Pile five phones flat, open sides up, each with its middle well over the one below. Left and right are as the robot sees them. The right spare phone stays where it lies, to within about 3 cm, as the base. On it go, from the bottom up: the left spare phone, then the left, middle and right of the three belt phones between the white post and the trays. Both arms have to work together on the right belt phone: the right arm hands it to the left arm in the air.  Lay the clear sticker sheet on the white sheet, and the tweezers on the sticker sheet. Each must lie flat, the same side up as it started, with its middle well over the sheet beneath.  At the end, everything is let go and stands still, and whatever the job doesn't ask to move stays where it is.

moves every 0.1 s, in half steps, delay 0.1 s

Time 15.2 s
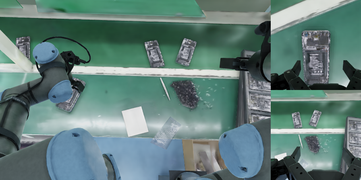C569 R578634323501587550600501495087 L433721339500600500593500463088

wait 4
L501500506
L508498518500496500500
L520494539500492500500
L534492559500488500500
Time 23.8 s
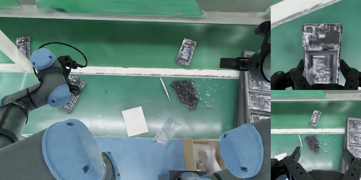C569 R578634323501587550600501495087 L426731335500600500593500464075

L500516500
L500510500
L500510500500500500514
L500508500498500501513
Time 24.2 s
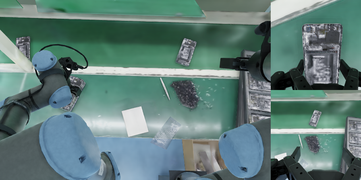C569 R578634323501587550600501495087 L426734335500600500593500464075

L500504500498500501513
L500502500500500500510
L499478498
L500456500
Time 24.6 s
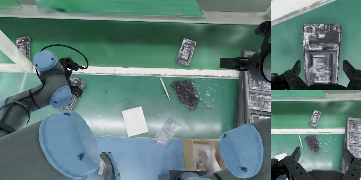C569 R578634323501587550600501495087 L426733335500600500593500464088

L522424518
L543408535
L538434531
L516474512
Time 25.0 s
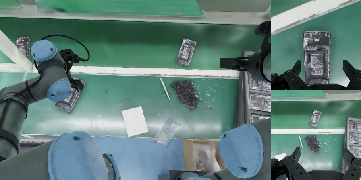C569 R578634323501587550600501495087 L432719340500600500593500464088

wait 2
R498504508
R493514532500502500500
R488532567498506501500
R481552600496510500500
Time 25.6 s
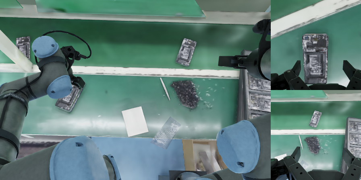C569 R577637328501587550600502494087 L432719340500600500593500464088

R477574626496512500500
R475598641496512500500
R473624654496514500500
R475650655496516500500
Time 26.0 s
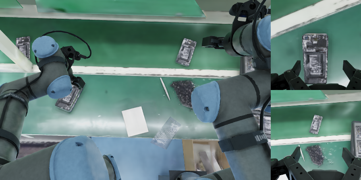C569 R572653353505588547599502486087 L432719340500600500593500464088

R479672648496518500500
R482690634496516500500
R488700617493516499500
R495706597495516499500
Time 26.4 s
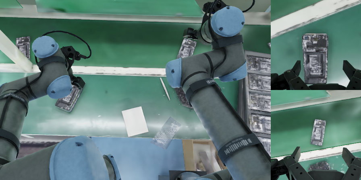C569 R569682376509589544597502477087 L432719340500600500593500464088

R500702576496516500500
R503692554497514499500
R506672535497514499500
R509644520497512499500
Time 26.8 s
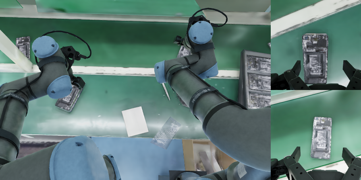C569 R569722391514590541594500467087 L432719340500600500593500464088

R506608510497508499500
R505568504
R503530501
R502508499
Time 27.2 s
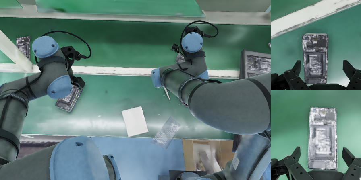C569 R569737392515591539593500464087 L432719340500600500593500464088

hold
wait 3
R502512496
R503522494
R506532490
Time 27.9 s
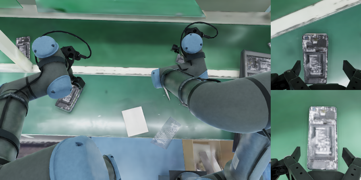C569 R570738392516591539593500464087 L432719340500600500593500464088

R505526493
R501520495
R499514498
R499510498
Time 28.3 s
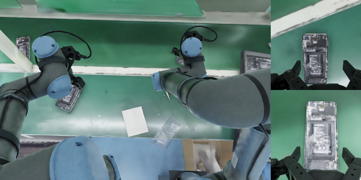C569 R570742391516591539593500464087 L432719340500600500593500464088

R500508500
R500504500500500500460
R500504500500500500460
R499502498500500500460
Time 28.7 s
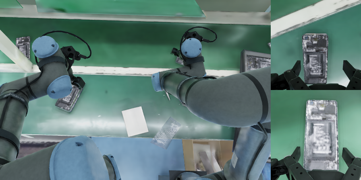C569 R570742391516591540593500464074 L432719340500600500593500464088

R499502498500500500460
R499502498500500500460
R500502500498500501460
hold
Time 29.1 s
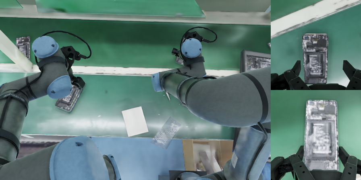C569 R570742391516590540593500464074 L432719340500600500593500464088

hold
hold
hold
R499480498
R499458498
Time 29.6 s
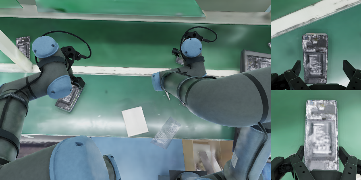C569 R570742390515591539593500464075 L432719340500600500593500464088

R472422504
R444404511
R450430510
R478468506
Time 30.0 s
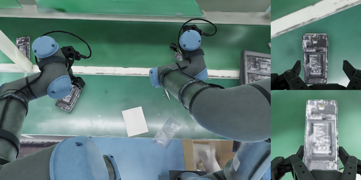C569 R564728391515591539593500464074 L432719340500600500593500464088

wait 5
R492498502500496500490
R472498504500486500490
R444498507497468499490
R415498509496454500490
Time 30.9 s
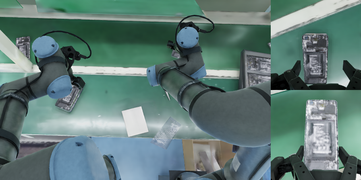C569 R559727392512591540596500472074 L432719340500600500593500464088

R395498509494442501490
R381498506494434501490
R373496503497428502490
R370492498500426500490
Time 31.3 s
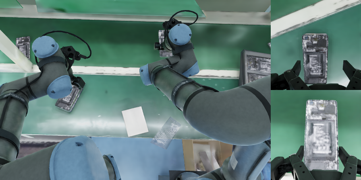C569 R538726393495592538599500512074 L432719340500600500593500464088

R372490494503428501490
R382488491504434502490
R400490490504444502490
R423492491504456502490
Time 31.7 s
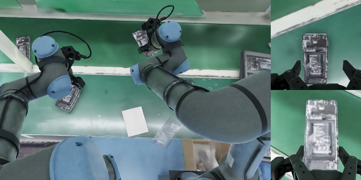C569 R516724392478591535585501552074 L432719340500600500593500464088

R452496493503472501490
R479500496501488502490
R495504499
R499504498
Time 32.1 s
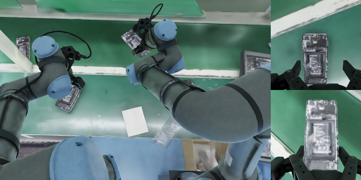C569 R510722391474590533579500562074 L432719340500600500593500464088

R501506497
R502504499
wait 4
L500498504
L505496518499494498500
L512490537498488497500
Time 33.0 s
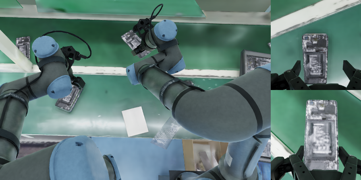C569 R511723391474591533579500562074 L432719340500600500593500465088

L520486555497482495500
L529484571497478495500
L539482584495472496500
L548482597494466494500
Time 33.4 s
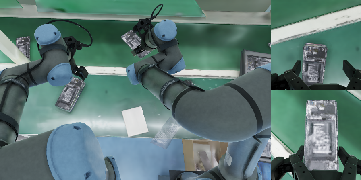C569 R511723391474591533579500562074 L437716353503600498597496478088

L558482605492464493500
L569486608492462493500
L581488610490460494500
L592494609488458495500
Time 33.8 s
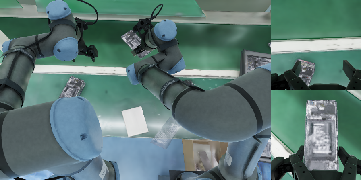C569 R511723391474591533579500562074 L449713372508599494600492502088

L599498605486456496500
L606502596486458499500
L611506589486458499500
L612510579486460499500
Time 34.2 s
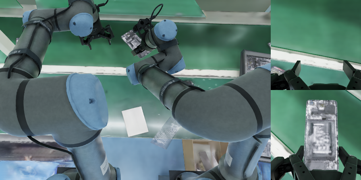C569 R511723391474591533579500562074 L466713389512599489596492527088

L610512568486462499500
L606514557487466501500
L597514546488468502500
L586516534489472504500
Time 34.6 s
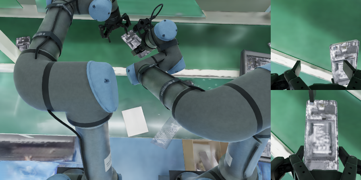C569 R511723391474591533579500562074 L488716402515597482586496552088

L572512526490478503500
L554510518494484501500
L531506510496490500500
L514504504
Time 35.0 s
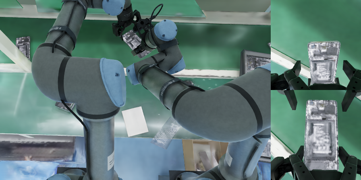C569 R511723391474591533579500562074 L499718405516597480579500561088

L504502502
hold
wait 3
L500514500
L500540500
